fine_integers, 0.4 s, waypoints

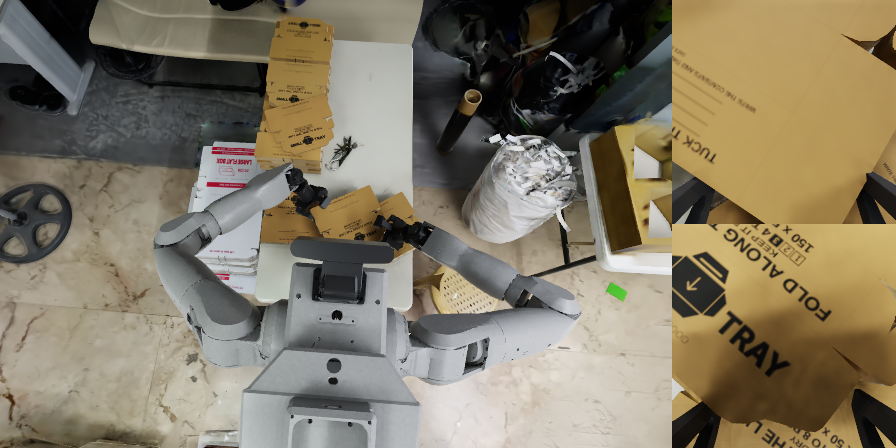R 403 -156 87, 21 51 -84, 94 -35 3, 82. L 479 91 80, -28 -46 -84, -87 48 2, 85. Camera -5 6 1470, 30 1 -95, 8 -100 1
40310,-15644,8708,-22501,-15785,-6966,8184,47861,9092,8038,13349,-22462,3622,8484

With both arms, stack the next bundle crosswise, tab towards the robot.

40600,-12952,11957,-21637,-15721,-7778,7763,46677,6209,10809,12553,-22351,4075,7997
